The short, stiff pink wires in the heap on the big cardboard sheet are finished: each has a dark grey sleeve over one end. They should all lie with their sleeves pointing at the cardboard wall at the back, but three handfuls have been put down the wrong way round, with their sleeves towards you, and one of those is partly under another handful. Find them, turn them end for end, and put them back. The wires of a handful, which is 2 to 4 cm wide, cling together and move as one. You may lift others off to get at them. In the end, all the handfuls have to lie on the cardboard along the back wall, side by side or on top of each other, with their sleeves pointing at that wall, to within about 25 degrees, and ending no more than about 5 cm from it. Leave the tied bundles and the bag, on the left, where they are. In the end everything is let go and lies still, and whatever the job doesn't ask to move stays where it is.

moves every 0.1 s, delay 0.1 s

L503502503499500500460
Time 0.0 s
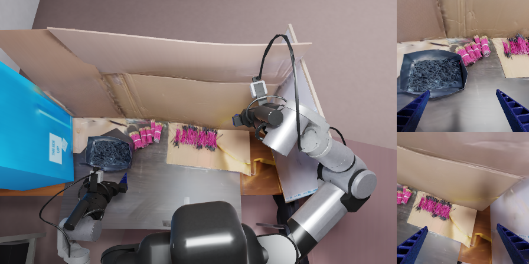C572 R539704334488582555597498524104e595677274 L406768294512560579599498486104e401740178

L507504506498500500460
L516508512496500501460
L522511517495501501462
L531514524494502501474
L533518527492501502489
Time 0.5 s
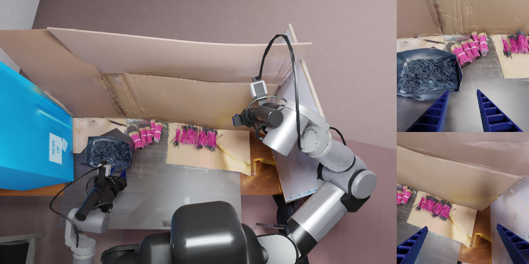C572 R539704334488582555597498524104e595677274 L412772299510566574599499487039e400744187

L541520531491501502500
L544522534491501501500
L547524536490502501500
L546526537489501502500
L547526537488501502500
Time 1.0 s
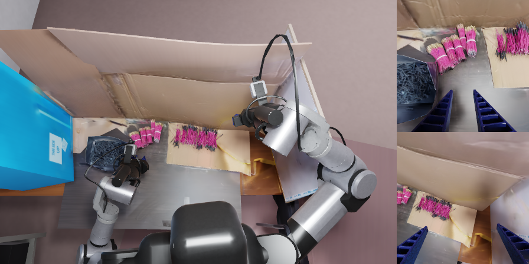C572 R539704334488582555597498524104e595677274 L434785317507579560599500488034e406752221

L547526536488502501500
L544526536489502502500
L542526534489501502500
L539524530490501502500
L535522528491500502500
